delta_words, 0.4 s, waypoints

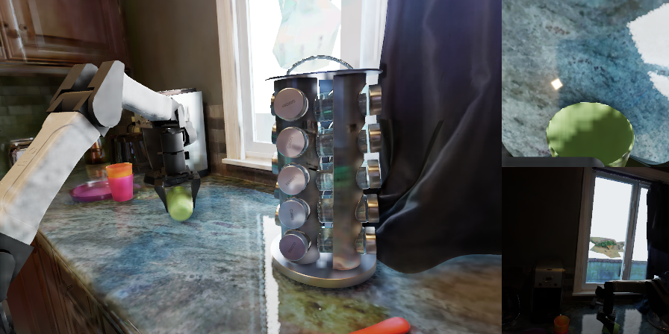R -205 265 699, -2 100 6, 96 0 29, 65. Camera 301, -1 23 97, 100 5 0

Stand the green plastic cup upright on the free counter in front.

R right 3 up 25 away 4 tipaway 3 cw 1 tipleft 1 close 9
